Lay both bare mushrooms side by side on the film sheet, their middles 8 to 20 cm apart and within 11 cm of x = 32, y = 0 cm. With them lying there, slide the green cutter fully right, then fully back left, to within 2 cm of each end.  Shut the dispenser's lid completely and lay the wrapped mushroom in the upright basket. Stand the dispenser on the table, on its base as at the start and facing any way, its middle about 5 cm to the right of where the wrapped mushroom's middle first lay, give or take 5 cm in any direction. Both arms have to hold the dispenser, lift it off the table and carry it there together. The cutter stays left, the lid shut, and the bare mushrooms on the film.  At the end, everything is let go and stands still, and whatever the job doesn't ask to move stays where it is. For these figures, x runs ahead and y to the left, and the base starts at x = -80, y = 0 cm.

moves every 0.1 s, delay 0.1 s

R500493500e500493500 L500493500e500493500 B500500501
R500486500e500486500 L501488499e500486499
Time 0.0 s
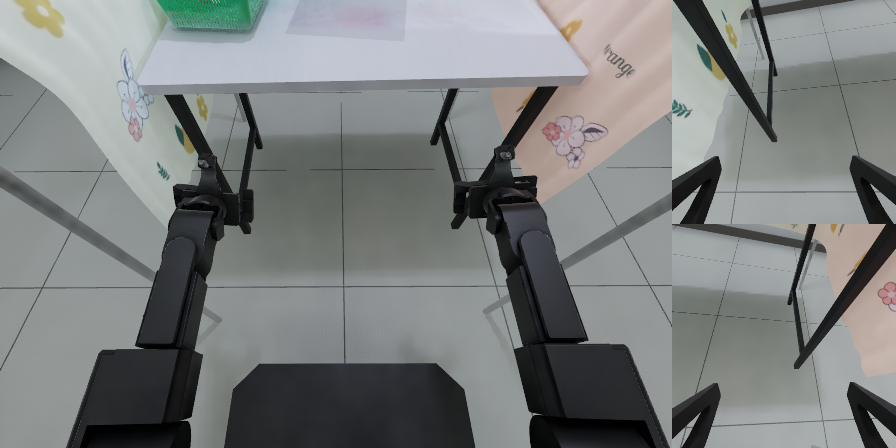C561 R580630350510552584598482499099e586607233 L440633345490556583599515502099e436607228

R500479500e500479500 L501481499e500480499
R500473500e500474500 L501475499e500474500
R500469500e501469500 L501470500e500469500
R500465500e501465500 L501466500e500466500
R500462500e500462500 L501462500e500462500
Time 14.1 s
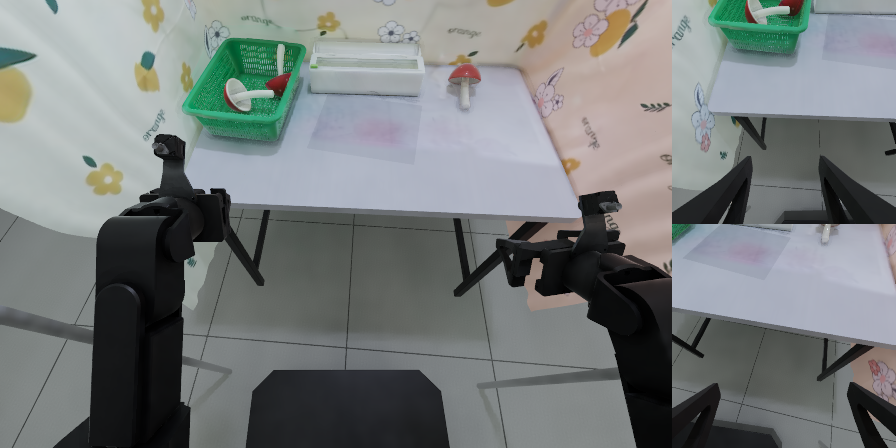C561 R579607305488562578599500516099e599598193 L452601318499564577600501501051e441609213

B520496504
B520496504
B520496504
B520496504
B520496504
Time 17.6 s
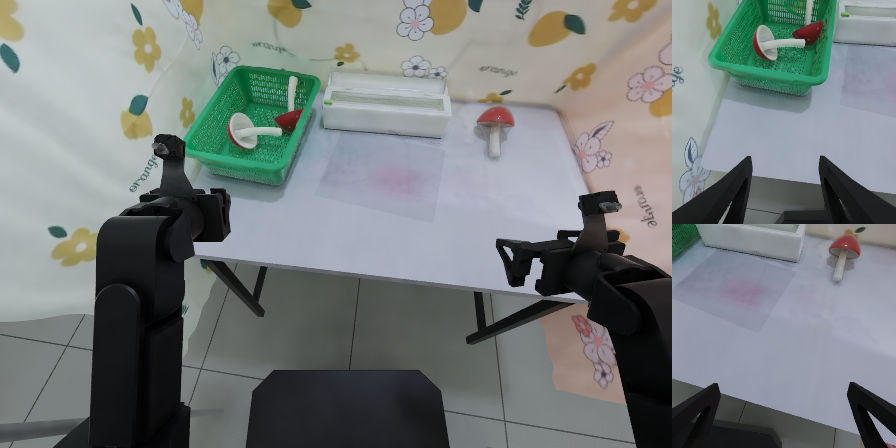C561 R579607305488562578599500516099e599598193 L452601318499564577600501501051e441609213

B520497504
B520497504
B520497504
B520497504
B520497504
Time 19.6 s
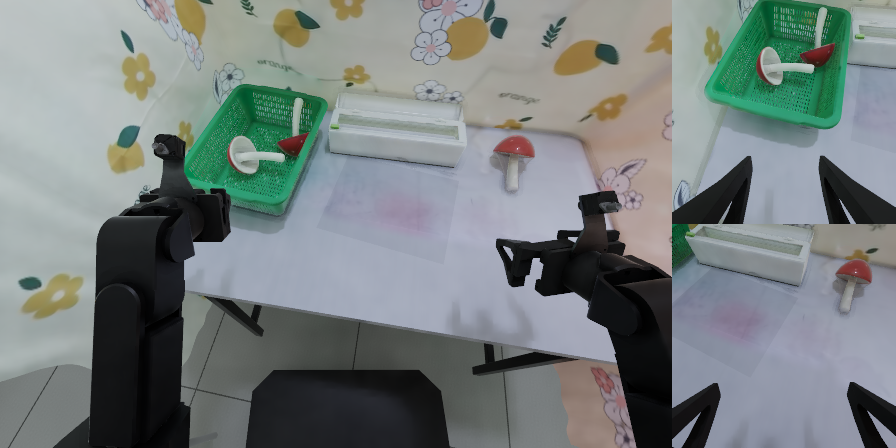C561 R579607305488562578599500516099e599598193 L452601318499564577600501501051e441609213

B520498504
B520498504
B520498504
B520498504
B520497504
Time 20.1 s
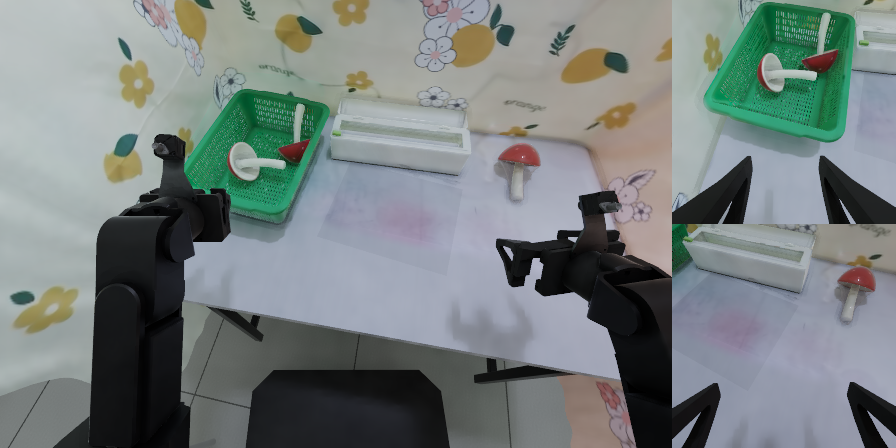C561 R579607305488562578599500516099e599598193 L452601318499564577600501501051e441609213

B520497504
B520497504
B520498504
B520498504
B520498504
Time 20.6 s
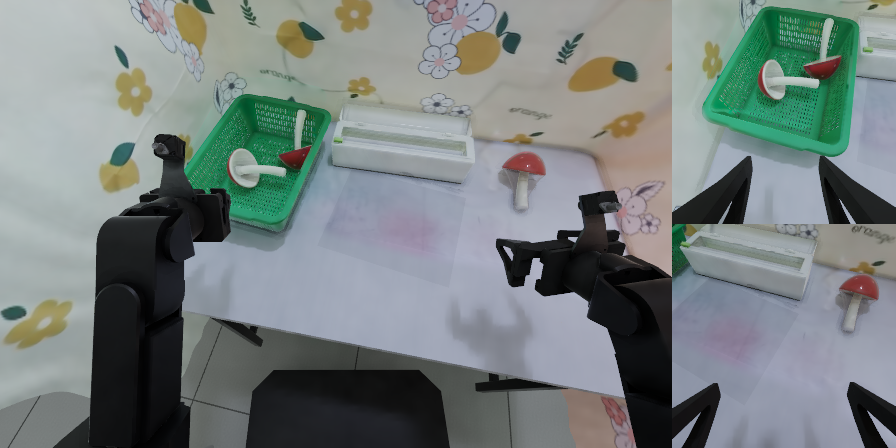C561 R579607305488562578599500516099e599598193 L452601318499564577600501501051e441609213

B520498504
B520498504
B520498504
B520498504
B520498504
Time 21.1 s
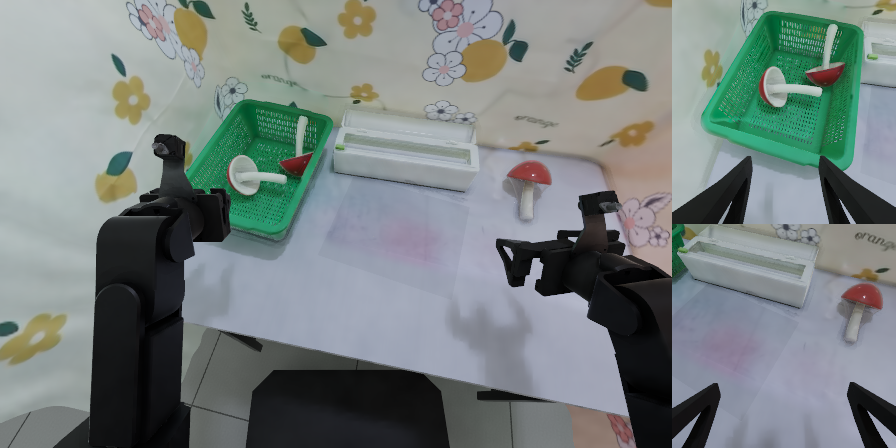C561 R579607305488562578599500516099e599598193 L452601318499564577600501501051e441609213

B520498504
B520498504
B520498504
B520498504
B515498503
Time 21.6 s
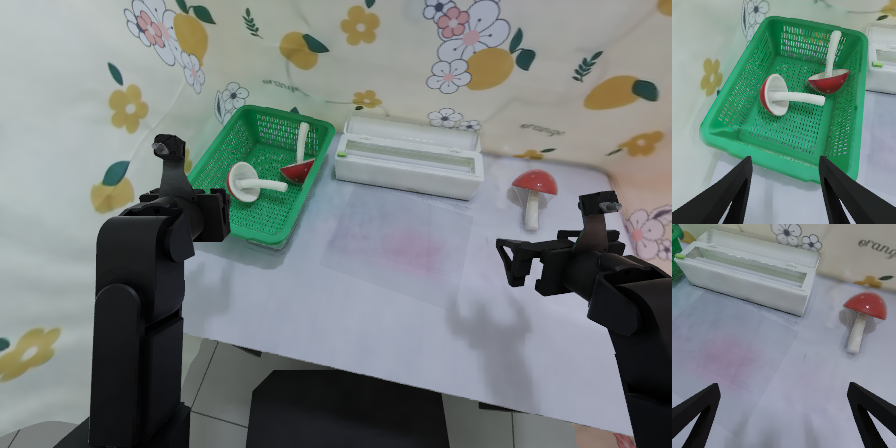C561 R579607305488562578599500516099e599598192 L452601318499564577600501501051e441609213

B510499501
B506500501
hold
hold
hold
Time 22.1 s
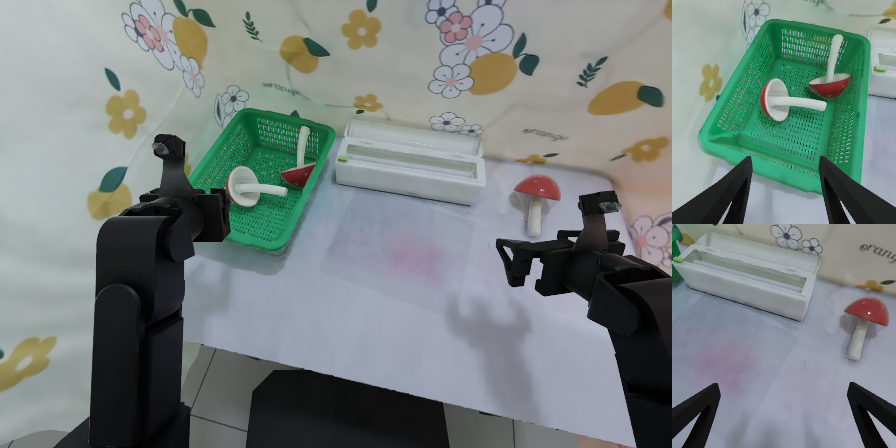C561 R579607305488562578599500516099e599598194 L452601318499564577600501501051e441609214

hold
B506500501
B510499502
B515498502
B518497503
B520497503
B520497503
B520497503
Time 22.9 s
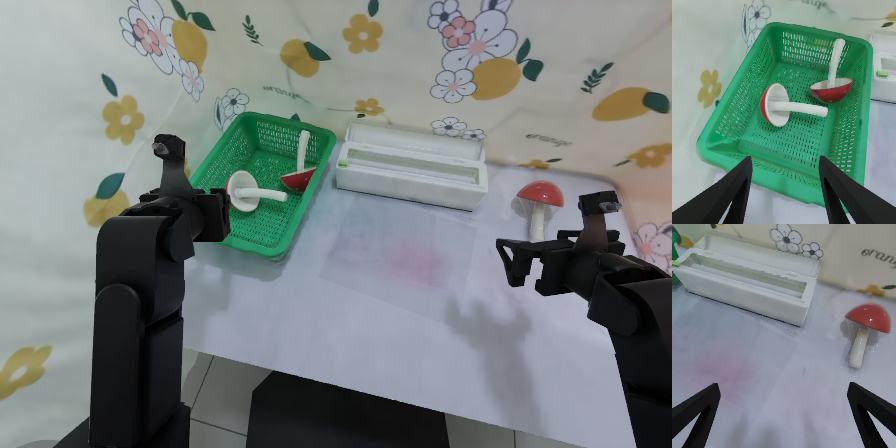C561 R579607305488562578599500516099e599598193 L452601318499564577600501501051e441609213

B520497504
B520497504
B520498503
B520498503
B520498503
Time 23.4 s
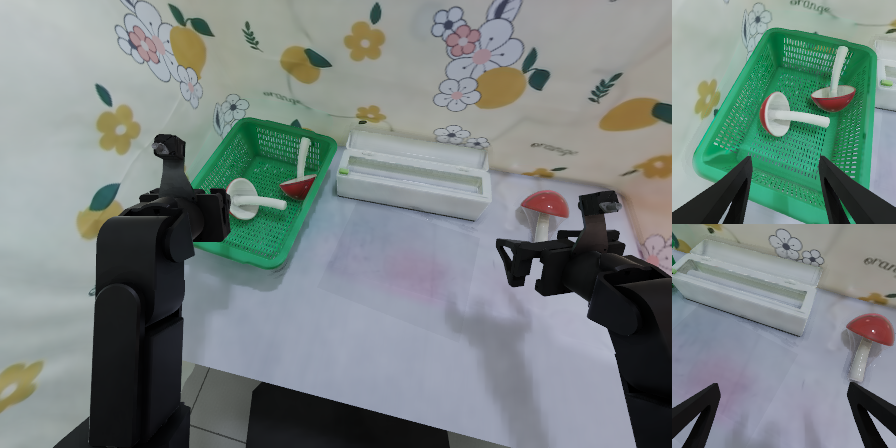C561 R579607305488562578599500516099e599598193 L452601318499564577600501501051e441609213

B520497503
B520497504
B520497504
B520497504
B520497503
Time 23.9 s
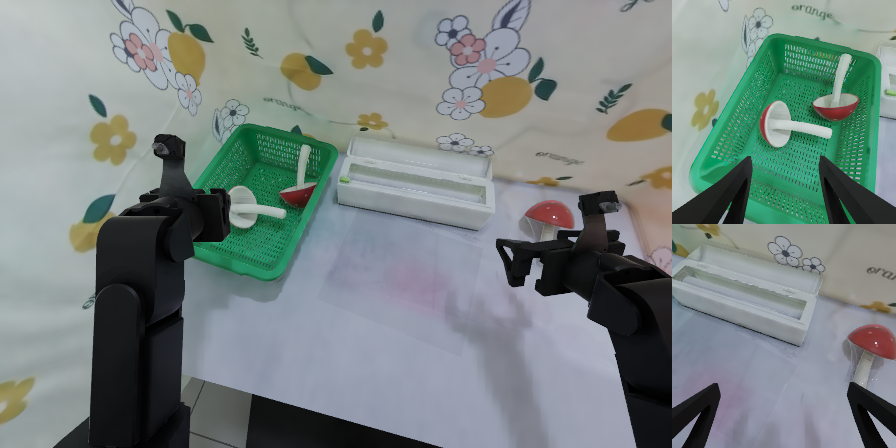C561 R579607305488562578599500516099e599598193 L452601318499564577600501501051e441609213

B520497503
B520497503
B520498503
B520498504
B520498503
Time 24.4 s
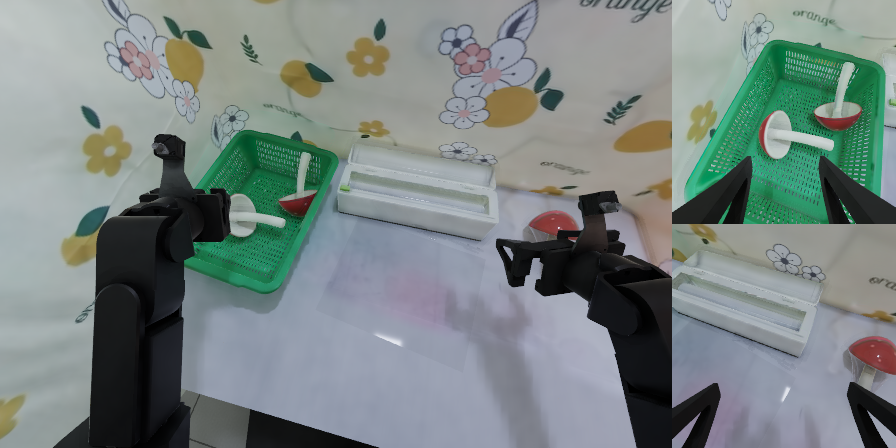C561 R579607305488562578599500516099e599598193 L452601318499564577600501501051e441609213

B520497503
B520497504
B520497503
B520497503
B520497503
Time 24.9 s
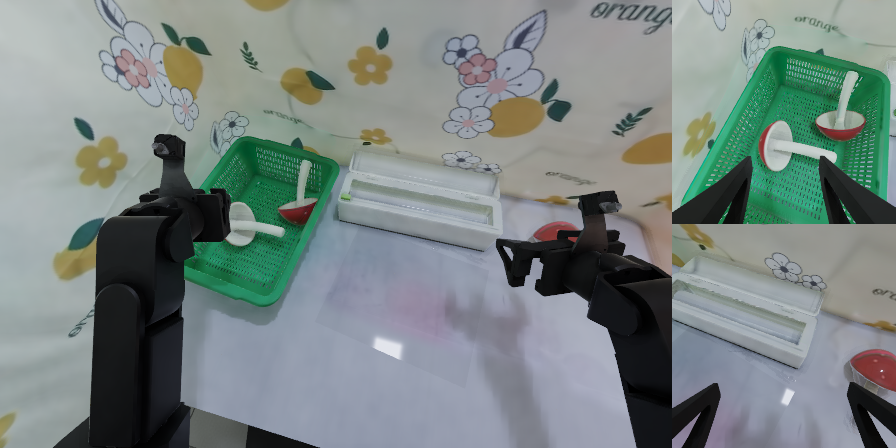C561 R579607305488562578599500516099e599598193 L452601318499564577600501501051e441609213

B520497503
B520497504
B520498504
B520498503
B519498503
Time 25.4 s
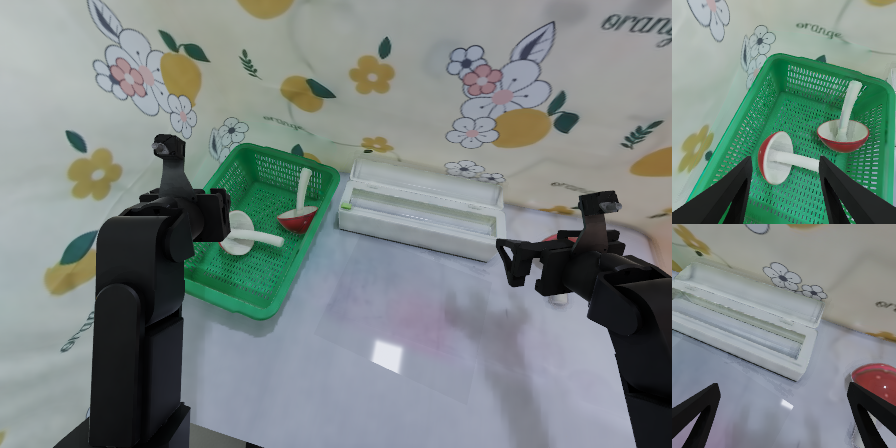C561 R579607305488562578599500516099e599598193 L452601318499564577600501501051e441609213

B515498502
B510499501
B505500501
hold
hold
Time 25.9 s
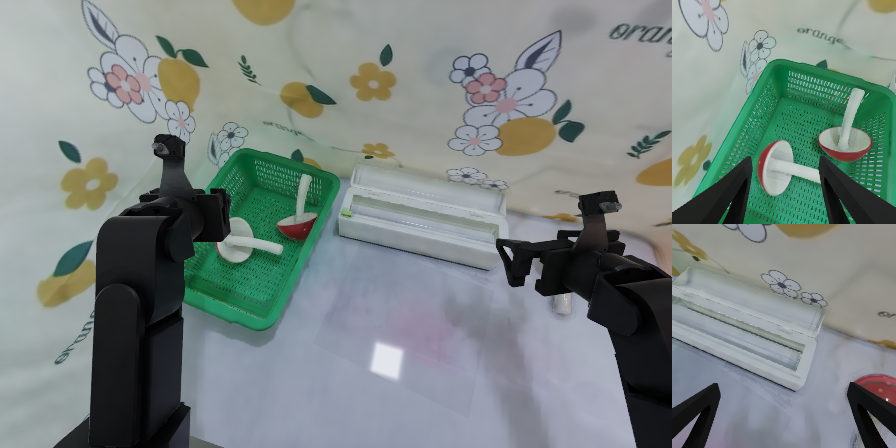C561 R579607305488562578599500516099e599598193 L452601318499564577600501501051e441609214

hold
L511506507499504499500
L523513514498509498500
L536523522496513498500
L545527528496516498500
L547530529495517497500
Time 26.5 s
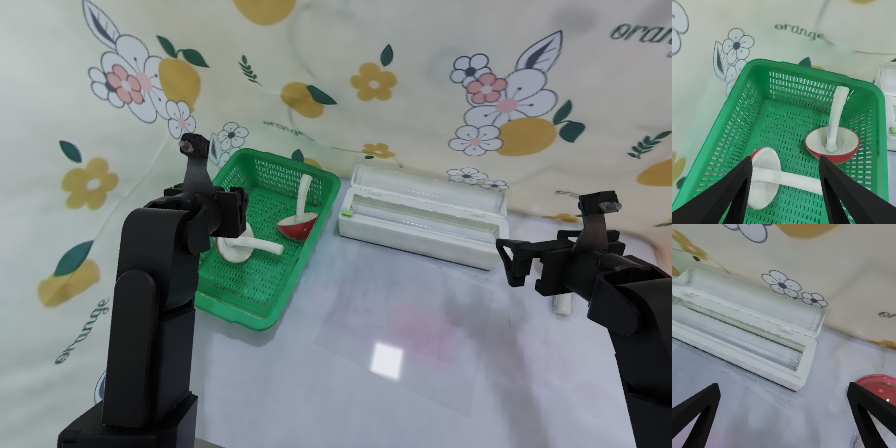C561 R579607305488562578599500516099e599598193 L463606324512565575599498486051e441609219

L544532527495516498500
L534528522495512499500
L528523516495509499500
L516513509498505499500
L508506504
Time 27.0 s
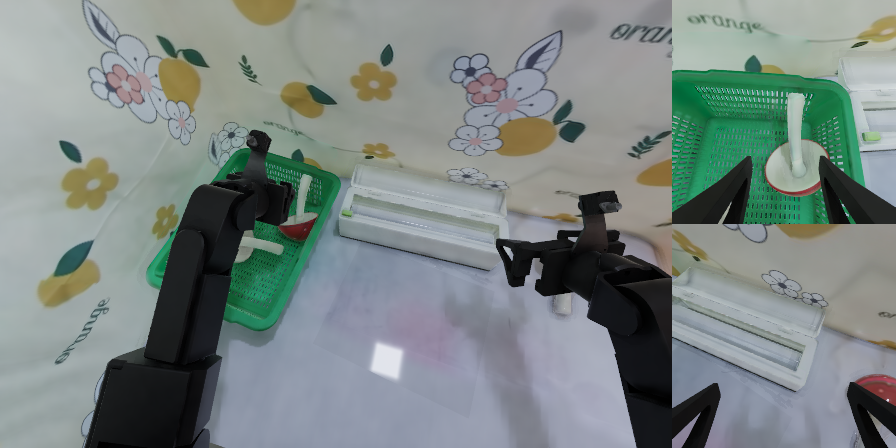C561 R579607305488562578599500516099e599598193 L476616334526568568595495469051e441609229

L504503500
L504502500
L504502500
L503501500
hold
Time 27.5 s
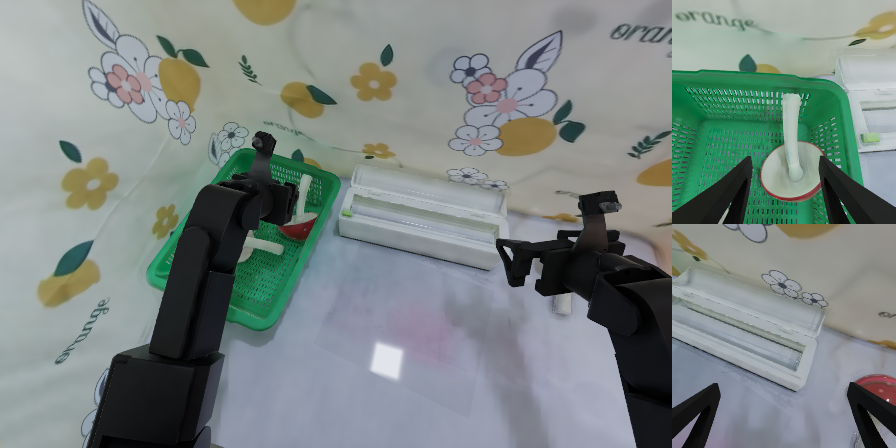C561 R579607305488562578599500516099e599598193 L477618334527569567595494468051e442609230

hold
L501498501
hold
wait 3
L503510507500502496500
L507520515500504492500
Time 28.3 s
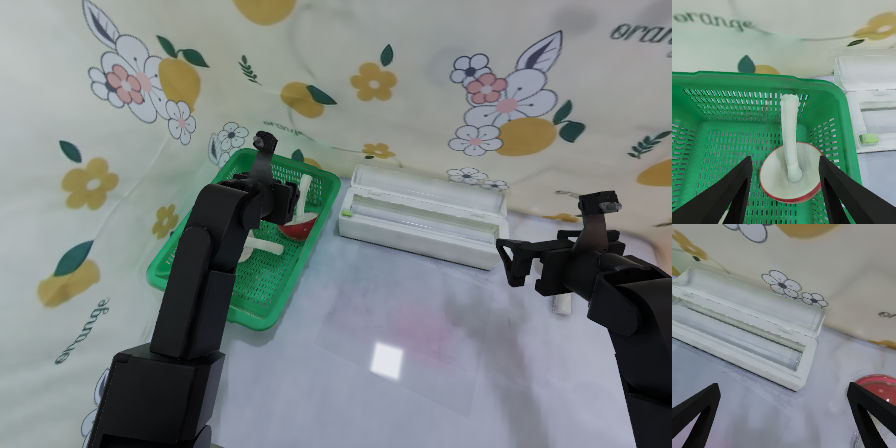C561 R579607305488562578599500516099e599598193 L479617335529568568594493467051e442609231

L503529520499503492500
L500530520499503492500
L499527516498501496500
L495523514497499501500
L498517513
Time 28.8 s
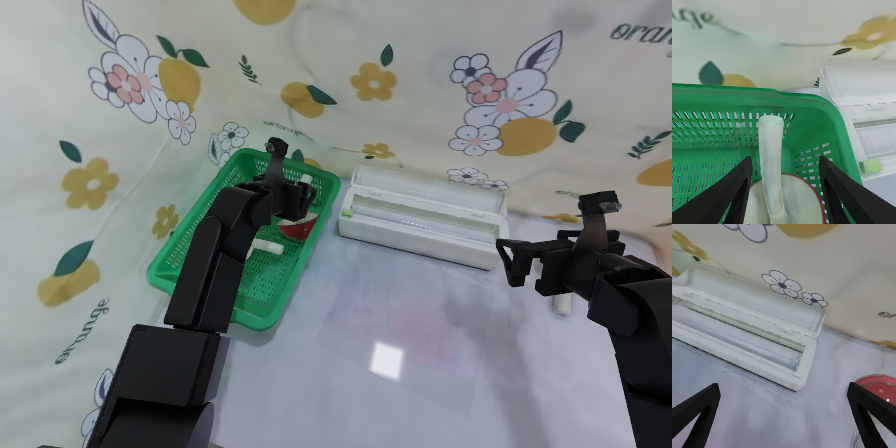C561 R579607305488562578599500516099e599598193 L485628343543562566589480460051e442608237

L500514514
L502509508499499501460
L502505501499500501460
L500502499500500501462
L497501499500500501481
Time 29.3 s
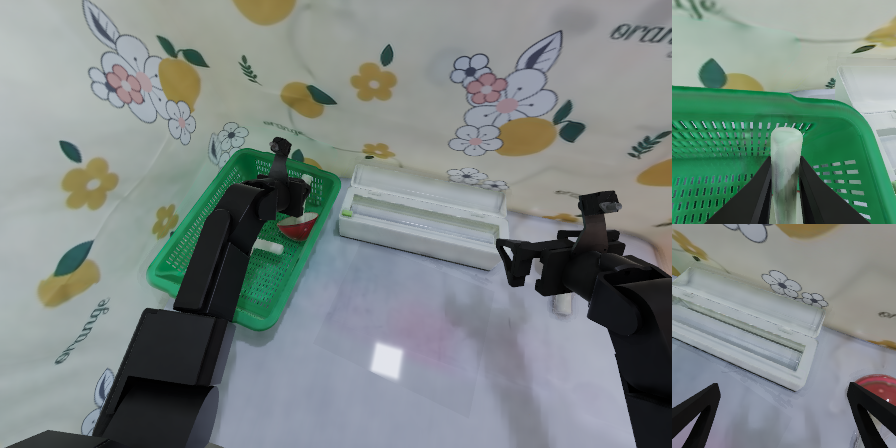C561 R579607305488562578599500516099e599598193 L485632347542563566590481461019e442607241

L497502499500500501482
L497501499500499501482
L497501499
L498501499
hold
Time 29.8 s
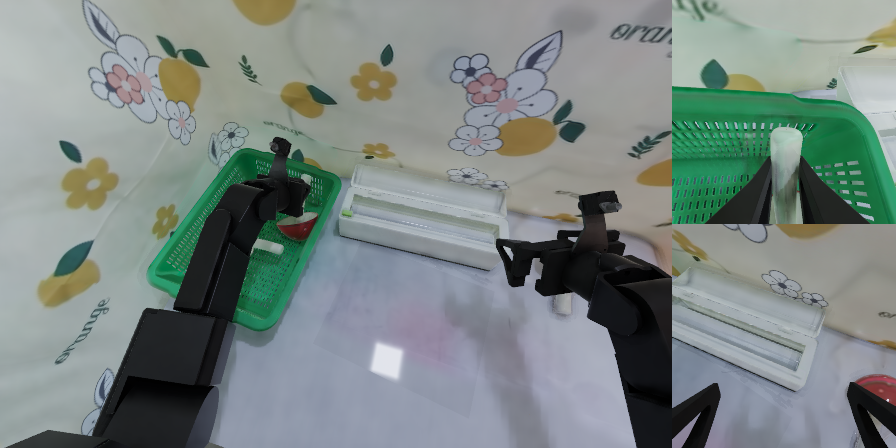C561 R579607305488562578599500516099e599598193 L485632347541563566590482461019e442607241

hold
L499482500
L499464500
L501439502
L503425504504500498490
L515425495508503501490
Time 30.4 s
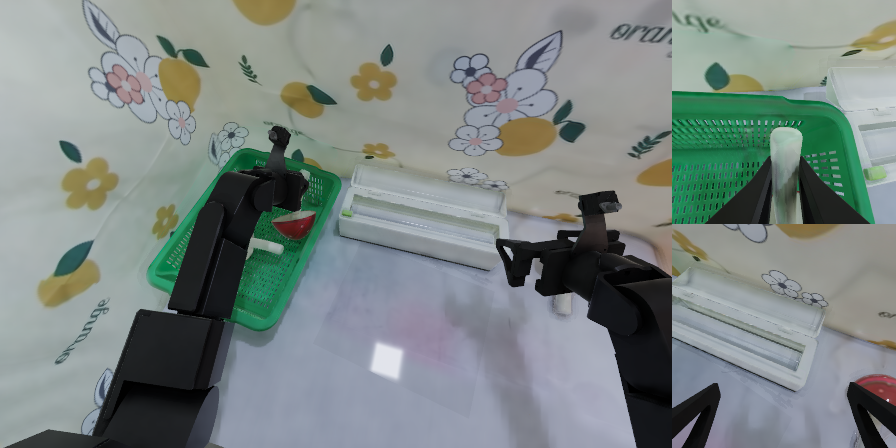C561 R579607305488562578599500516099e599598193 L485619345540568562590482461019e443608241

L526434482511505504490
L540463463511508508490
L552485450511512509490
L555499443508513509490
L552497445509512510490
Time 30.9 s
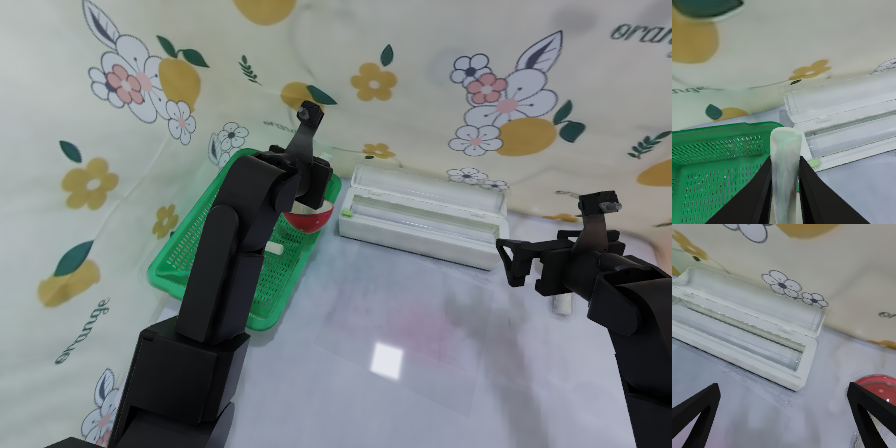C561 R579607305488562578599500516099e599598193 L500604330536564568586505449019e448609237

L553492447510512509490
L554493446509512509490e510503479
L553495446508512509490e509502483
L553496446509513510490
L551502446509513511490
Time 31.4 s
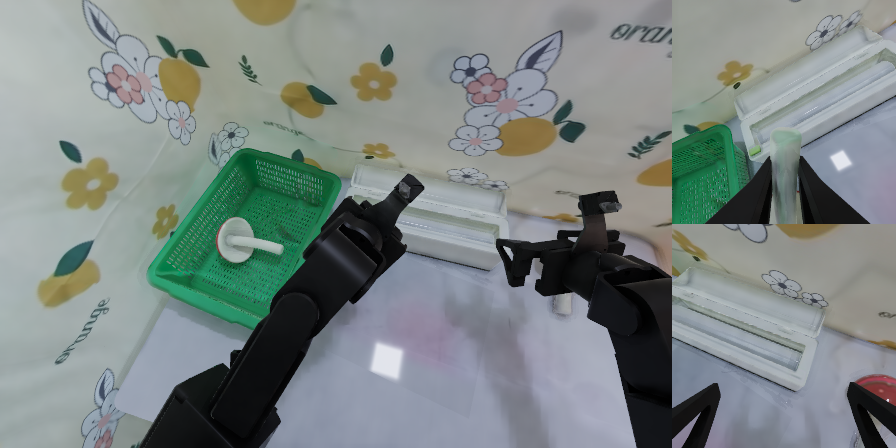C561 R579607305488562578599500516099e599598193 L522603309535560572573531439019e453611228

L553507444509514511490
L550518448508514511490
L547530450506513511490e509500491
L540546456505511513490e505499494
L535555461506512514490
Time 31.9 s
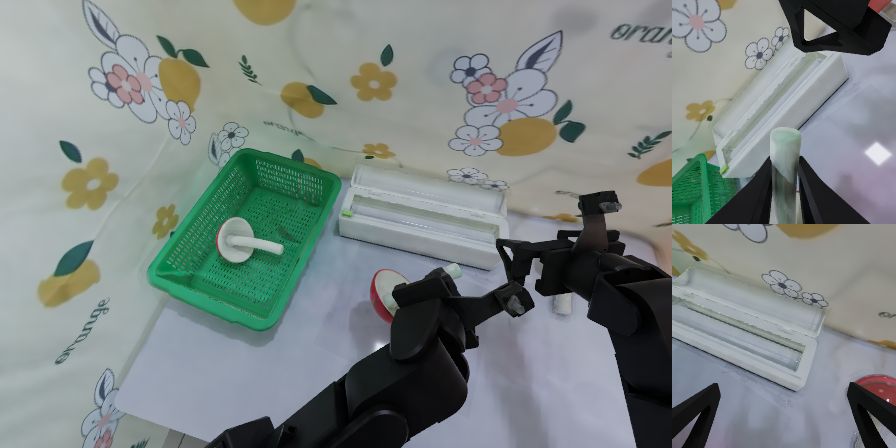C561 R579607305488562578599500516099e599598193 L544609287537553576551557436019e459612221

L526559467504510513490
L520555472503509512490
L511541481501505508490
L506530488499503504490
L503522494
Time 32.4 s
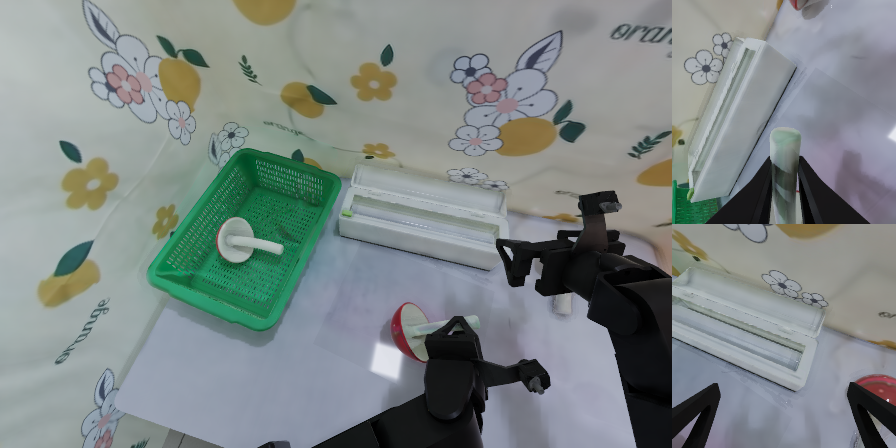C561 R579607305488562578599500516099e599598193 L554631276538553576532569436019e460612220

L502521495
L501515495499500501534
L501508496499500501534e501499503
L502502496499500500529e501499504
L503501497499501500509
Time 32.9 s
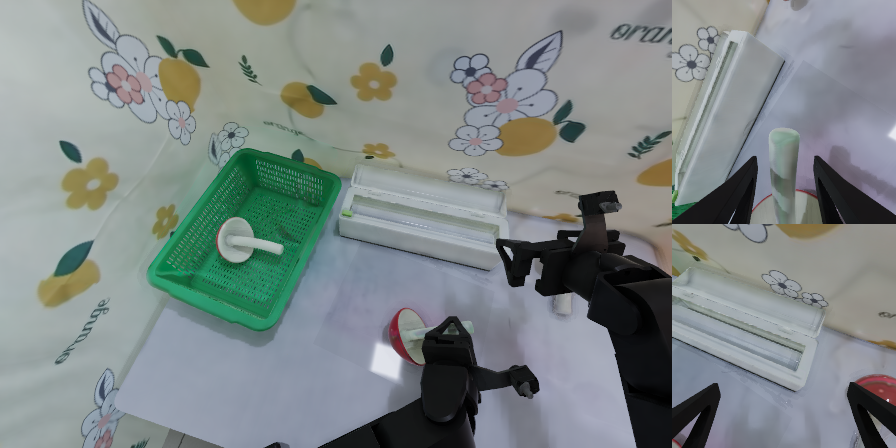C561 R579607305488562578599500516099e599598193 L555636275539553575532569435051e460612220

hold
hold
L499500502
hold
hold
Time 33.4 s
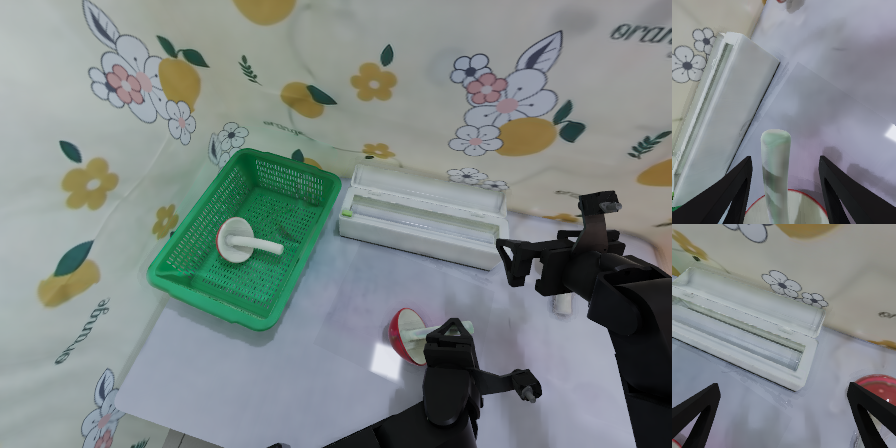C561 R579607305488562578599500516099e599598193 L555637275539554575532569435051e460612220

hold
hold
L495486490
L490472480
L482461479499497494500
L475463481496494490500
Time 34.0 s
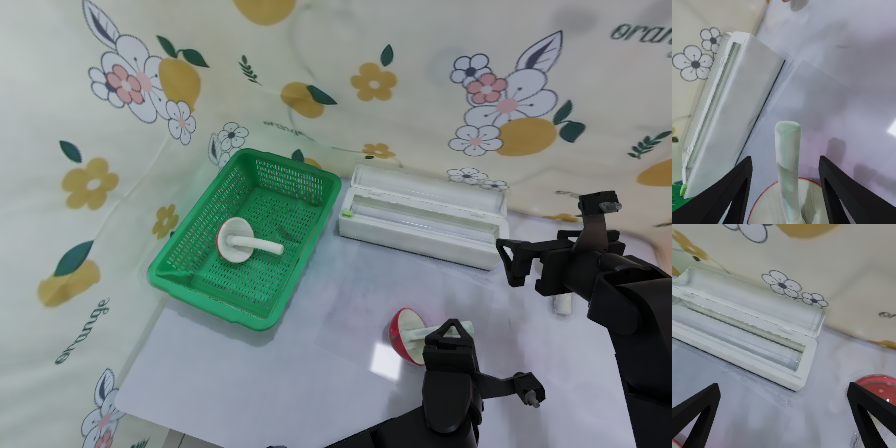C561 R579607305488562578599500516099e599598193 L552629271537553576533569435051e457611218

L466472493491487484500
L459477507488480478500
L454481517487476476500
L452483518487477476500
L451484518488477477500
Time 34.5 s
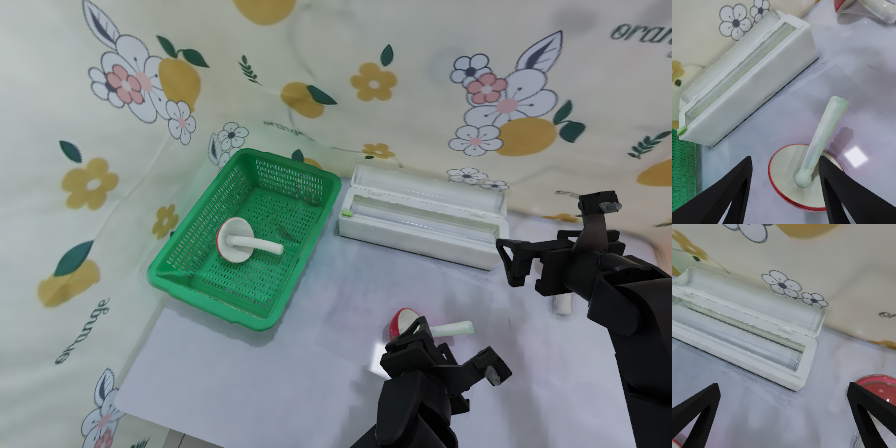C561 R579607305488562578599500516099e599598193 L535620273536556575572535440051e450610206

L451483519488477478500
L452484519488477478500
L452484519489477477500
L452488518489477477500
L452490517488476478500
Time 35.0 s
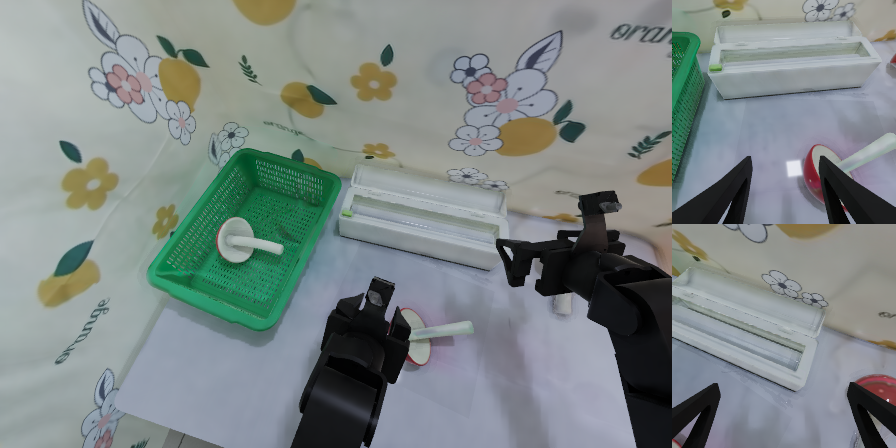C561 R579607305488562578599500516099e599598193 L517615281532559574594491466051e446607197

L452492518488476479500
L453492519489476478500
L453495519489476477500
L450499520489476478500
L448503520489476478500
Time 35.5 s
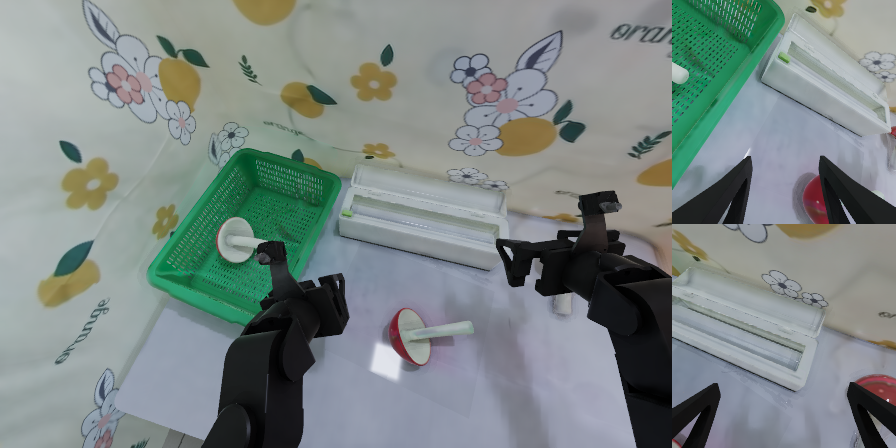C561 R579607305488562578599500516099e599598193 L495615290530564570583446514051e448606193

L450505521489476478500
L449507522489475479500
L452509523489475478500
L452513522488475478500
L451517520486476479500e510506524
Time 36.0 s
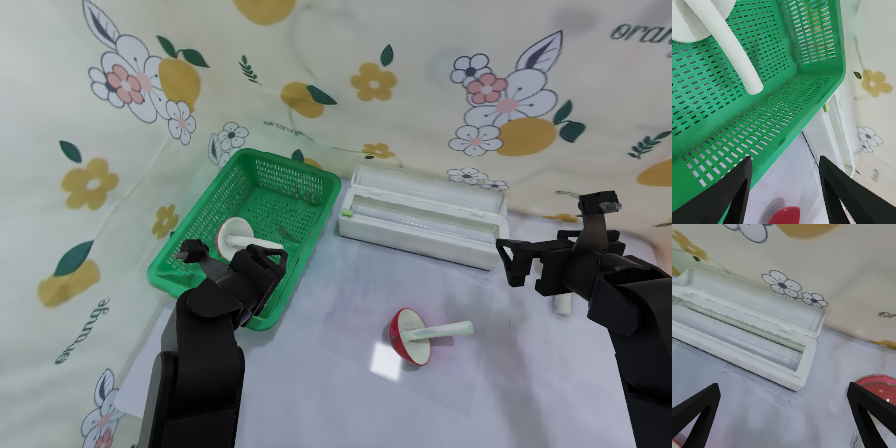C561 R579607305488562578599500516099e599598193 L476619298531566568546427550051e454608195

L458514518489480482500e502505524
L463511515492484487500
L476508506495490493500
L488504502498495498500
L497502498
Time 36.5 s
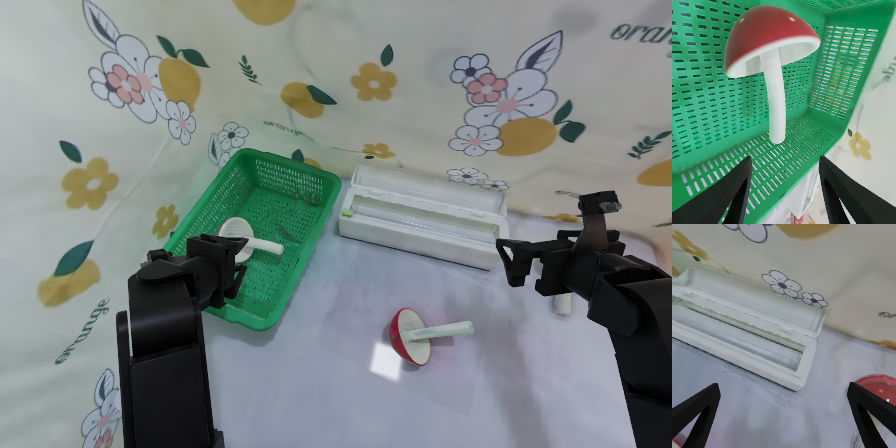C561 R579607305488562578599500516099e599598193 L461624305531568566512428568051e457610204

L498501498
L498501499
L498501499
L499501499
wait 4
L502510507498501499500
L504520515497501498500
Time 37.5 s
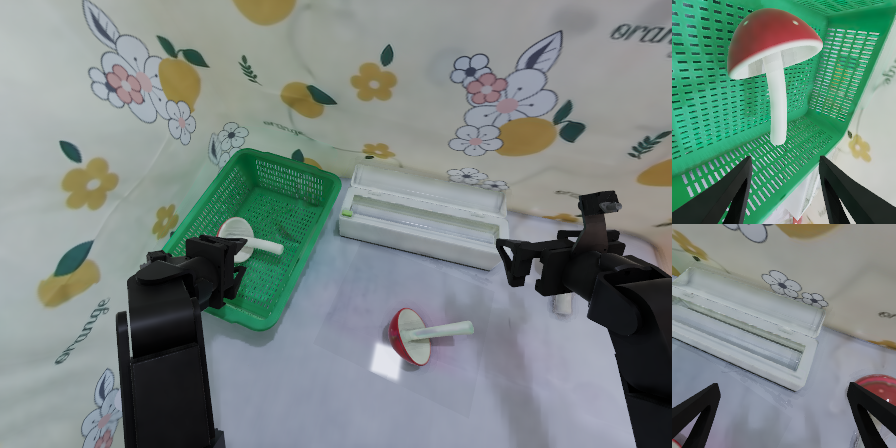C561 R579607305488562578599500516099e599598193 L461626305531569566511429569051e458610205

L506526522497502498500
L507525522497501497500
L507522517497501498500e494501516
L507518515e493500512
L505515513
